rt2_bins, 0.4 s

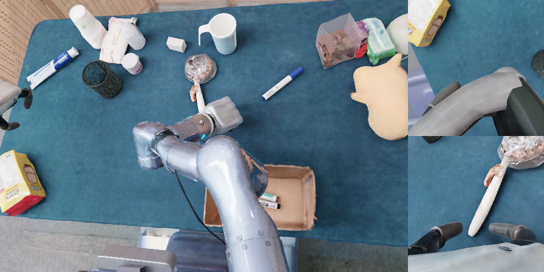R 444 -19 51, 25 63 -74, 67 -66 -34, 38, tips -13 96 119, -31 128 143, -34 76 91, -46 75 79, -60 76 58. L 363 405 239, -9 3 -100, 97 -24 -10, 39, tips 3 93 118, 20 133 139, 25 79 87, 42 76 78, 55 79 64. Camera 161 -191 859, 27 21 -94, 11 -98 -18

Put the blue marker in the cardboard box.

0 147 98 132 108 130 183 146 128 128 128 128 128 128 128 128 128 128 128 128 128 128 128 128 128 128 128 128 128 147 128 128 128 128 128 128 128 128 128 128 128 128 128 128 128
